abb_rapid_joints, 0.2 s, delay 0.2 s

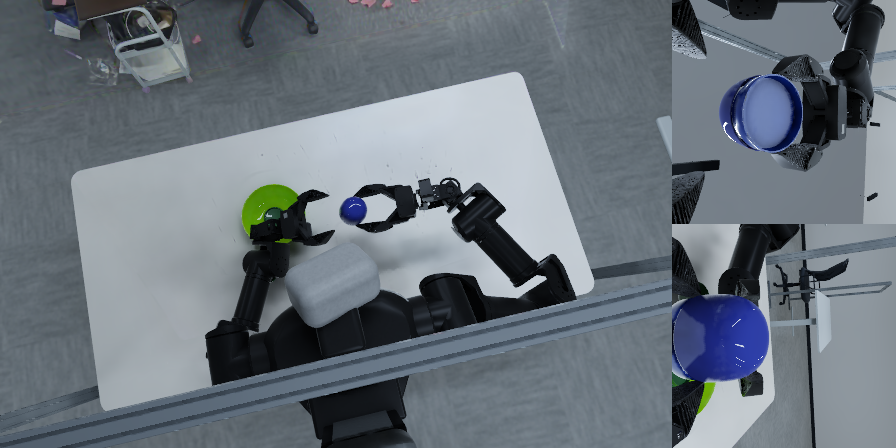R joints 20 -58 -3 -126 -43 4 59, 305 -110 275, 9 97 -20, 100 -9 0, 71. L joints -2 14 -25 -91 -135 18 76, 312 -53 306, -6 -82 57, 100 -8 -1, 92. Camera 53 -3 1477, 19 -4 -98, -23 -97 0
T_ROB_R: MoveAbsJ [20.3,-57.6,-3.3,-125.6,-42.6,3.6,58.5], vmax, fine, tool0;
T_ROB_R: g_MoveTo 71.0;
T_ROB_L: MoveAbsJ [-1.6,13.6,-25.4,-91.0,-134.9,17.7,76.0], vmax, fine, tool0;
T_ROB_L: g_MoveTo 92.2;

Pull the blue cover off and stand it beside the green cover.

T_ROB_R: g_MoveTo 44.8;
T_ROB_L: MoveAbsJ [-4.2,11.6,-31.7,-88.5,-137.5,20.5,71.7], vmax, fine, tool0;
T_ROB_L: g_MoveTo 92.4;
